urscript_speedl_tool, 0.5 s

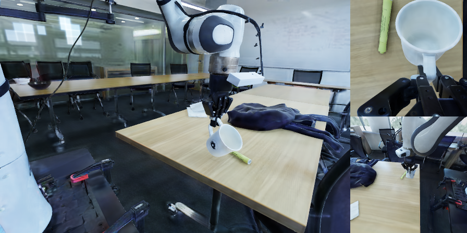R 145 210 586, -2 100 3, -78 0 -63, 16. Camera 345, 1 31 95, 100 -3 0

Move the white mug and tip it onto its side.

speedl(in_tool([-0.109, -0.048, 0.013, 0.01, -0.55, 0.03]), a=5)
rq_move(255)
